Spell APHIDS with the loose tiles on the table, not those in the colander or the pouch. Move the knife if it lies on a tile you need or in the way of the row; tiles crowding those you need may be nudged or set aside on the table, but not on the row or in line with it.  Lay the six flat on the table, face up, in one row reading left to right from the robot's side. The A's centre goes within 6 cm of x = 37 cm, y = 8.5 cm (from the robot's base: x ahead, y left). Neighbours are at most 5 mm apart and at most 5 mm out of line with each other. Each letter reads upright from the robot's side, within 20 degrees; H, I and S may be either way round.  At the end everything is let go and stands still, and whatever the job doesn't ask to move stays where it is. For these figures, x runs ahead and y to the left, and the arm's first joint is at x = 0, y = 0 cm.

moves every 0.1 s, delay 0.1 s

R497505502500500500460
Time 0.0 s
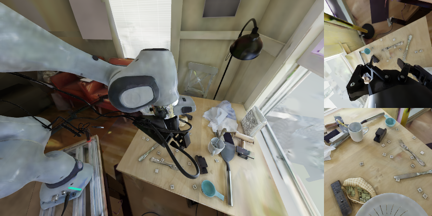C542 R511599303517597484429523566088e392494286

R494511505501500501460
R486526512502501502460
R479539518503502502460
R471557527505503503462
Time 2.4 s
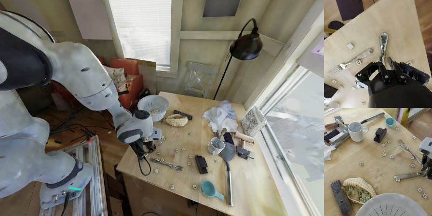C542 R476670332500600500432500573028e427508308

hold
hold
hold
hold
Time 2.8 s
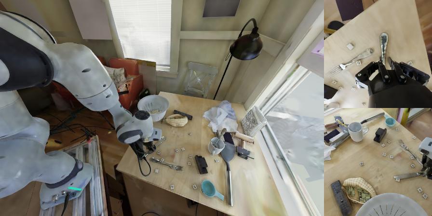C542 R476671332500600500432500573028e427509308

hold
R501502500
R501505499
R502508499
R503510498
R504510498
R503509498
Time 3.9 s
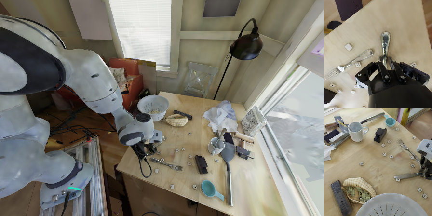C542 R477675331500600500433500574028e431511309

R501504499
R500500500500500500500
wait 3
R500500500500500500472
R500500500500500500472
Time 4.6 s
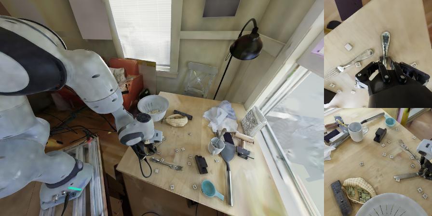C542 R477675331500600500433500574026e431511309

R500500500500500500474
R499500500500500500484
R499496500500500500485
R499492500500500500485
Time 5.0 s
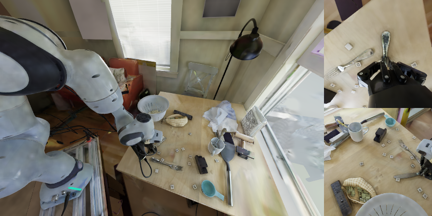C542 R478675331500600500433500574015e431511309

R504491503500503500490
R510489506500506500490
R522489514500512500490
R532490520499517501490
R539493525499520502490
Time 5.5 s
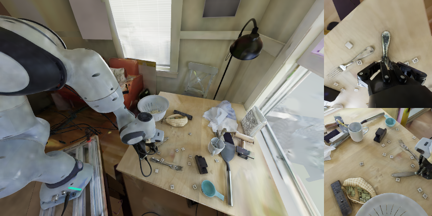C542 R482673334501600501441500580015e431512309

R543496527499522502490
R537502522498519502490
R530506516498515502490
R518509508497509502490
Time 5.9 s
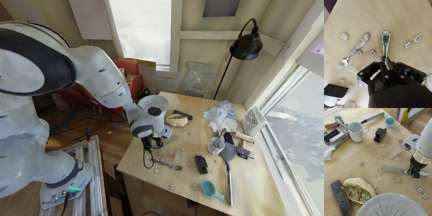C542 R493672341501600502456499590015e433514312

R509510502497505502490
R504508499497502502490
R501505498
R501501497
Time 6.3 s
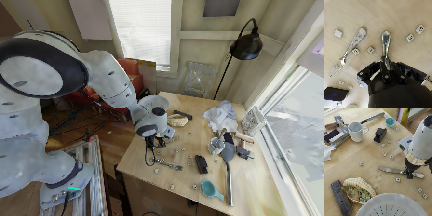C542 R496675343501600502461499592015e436517314

R501501497
R501501497
R501501497
R500501497
R500501497
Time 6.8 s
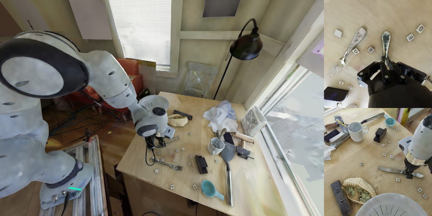C542 R496675343500600501462499592015e436517314

R500501498
R500501498
hold
hold
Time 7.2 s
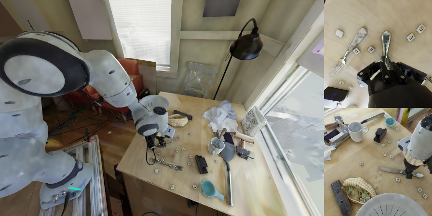C542 R496675342500600500461500592015e435517315

hold
hold
R499500499500500500518
R499500499500500500518
R499492497500499500518
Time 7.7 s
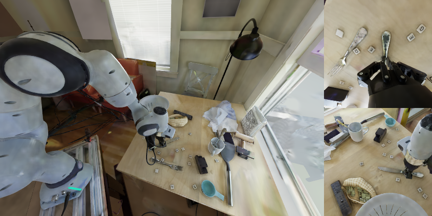C542 R496675342500600499462500592023e435517315

R499483496500498500510
R502472485501490500500
R504461474501481499500
R506465458501470499500
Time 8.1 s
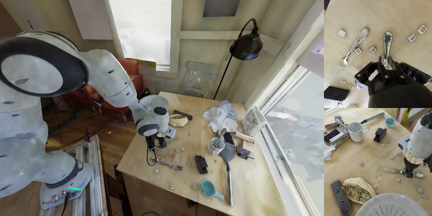C542 R497673340499600499457500590033e435516313

R505472444501463499500
R501489441501461500500
R499502445501462500500
R497507464501471499500
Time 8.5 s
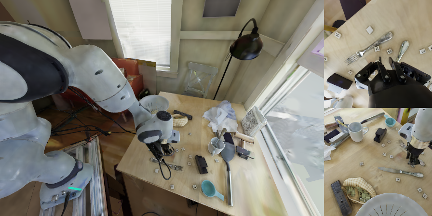C542 R501669322498600499430500571033e435513305

R497509481502479498500
R498506497502487497500
R498502505502491497500
R499498506502493497500
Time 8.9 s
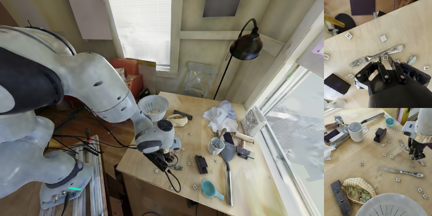C542 R500673316497600498421499561033e437514301

R501495506502495497500
R502494504502495497500
R502494504502496497500
R501495502502497497500
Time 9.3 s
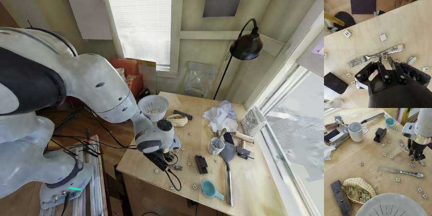C542 R500673318498600499419499559033e438515301

R499495501501498498500
R497496499
R497495500
R498496500
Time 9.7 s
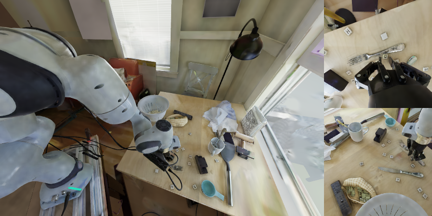C542 R500673318500600500418500557033e438514300

R499497500
hold
hold
hold
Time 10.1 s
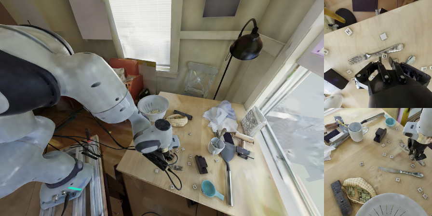C542 R500671318500600500418500557033e437514300

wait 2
R500503500
R500505500
R500507500
R501509500
R501510500
R502511500
R503511500
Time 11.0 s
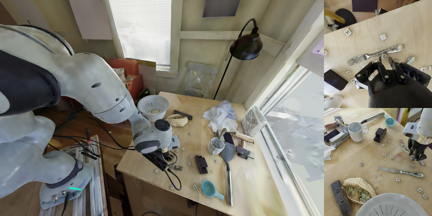C542 R499672318499600500418500557033e437514300

R503510501
R504509501
R505508501
R505507501
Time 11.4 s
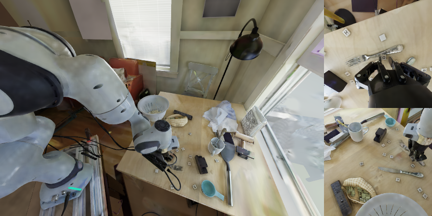C542 R499673318499600500418499557033e438514300

R505507501
R505507501
R505505500
R504503500
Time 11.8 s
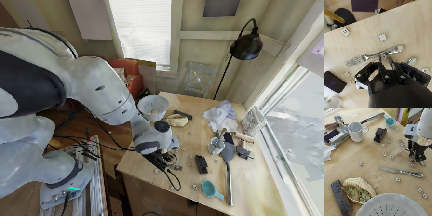C542 R499674318500600500418500557033e438515301

R503501500
R502500500
hold
hold
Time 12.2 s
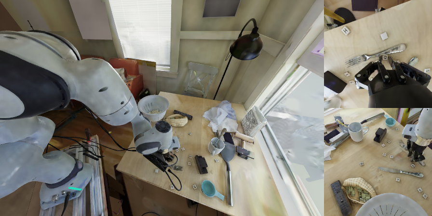C542 R500675318500600500418500557033e439516301

hold
hold
R499499500500501500467
R499499500500501500467
R498499500500501500469
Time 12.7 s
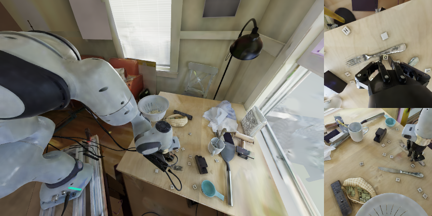C542 R501675318500600500418500557021e439516301

R497500501500501501479
R497492504500501501483
R497484508500501501483
R485473512500505501483
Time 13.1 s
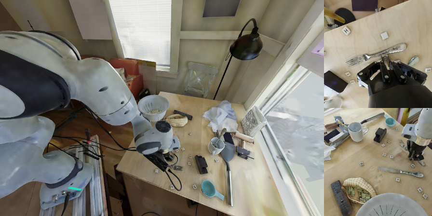C542 R501675318500600500418500558017e439515301

R474463515500509501490
R452466516500515501490
R435472516500520501490
R421481515500523501490
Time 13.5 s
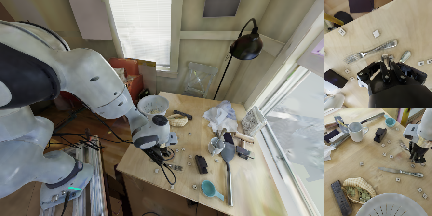C542 R493669324500600499426501567017e432511303

R418488515501525500490
R426496514501523499490
R436503512502521499490
R457505507502516499490
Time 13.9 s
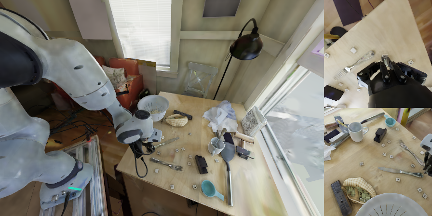C542 R474669330499600499440500580017e425506306

R474506502501511499490
R489505499501507499490
R496506498501504499490
R500507498501503499490
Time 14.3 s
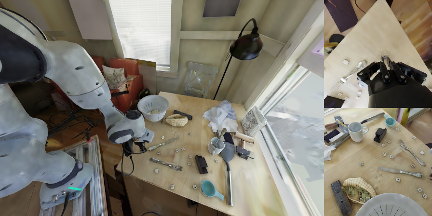C542 R465671332499600499449500586017e423506309

R500508498
R500507498
R501506499
R502505499
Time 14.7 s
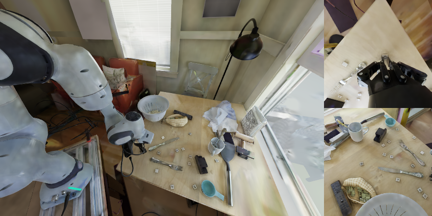C542 R464673331499600499449500586017e425508310

R502504500
R503503500
R503503500
R503502501
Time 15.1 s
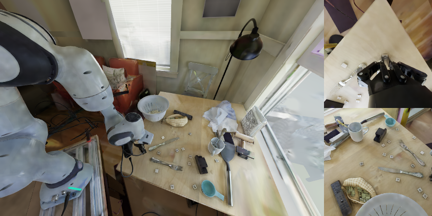C542 R464674331499600499449500586017e426508311

R503501501
R504500501
R504500501
R503500501
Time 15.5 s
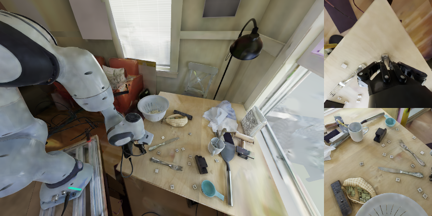C542 R464675331499600499451500587017e426509311

R502500501
hold
hold
hold
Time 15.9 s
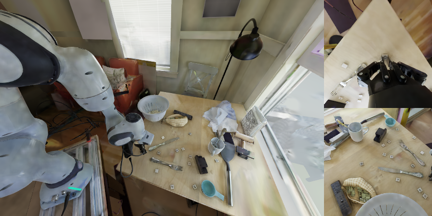C542 R465675331500600500451500587017e426509311

hold
hold
hold
hold
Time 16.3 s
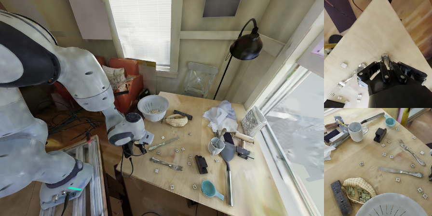C542 R465675331500600500450500587017e426509311

hold
hold
hold
R500500500500500500522
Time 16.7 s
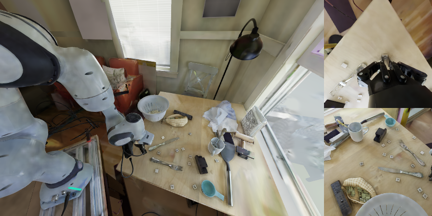C542 R465675331500600500450500587017e426509311

R500500500500500500522
R500492500500500500523
R501483499500500500514
R508472494500500500505
